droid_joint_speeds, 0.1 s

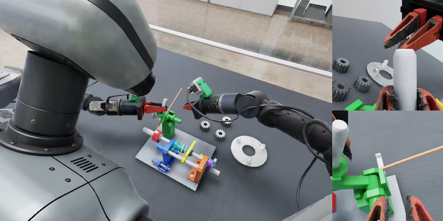R joints 28 139 -68 2 -32 -9, 442 -35 187, 10 81 -57, 96 -23 -16, 11. L joints -2 132 -58 164 20 -152, 398 44 176, 47 -88 2, -79 -41 45, 14. Camera 4 -197 696, 57 33 -76, 50 -87 0

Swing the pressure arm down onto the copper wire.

[0.00, 0.00, 0.00, 0.00, 0.00, 0.00, 0.88, 0.07, -0.04, 0.11, -0.55, 0.05, 1.02, 0.68]
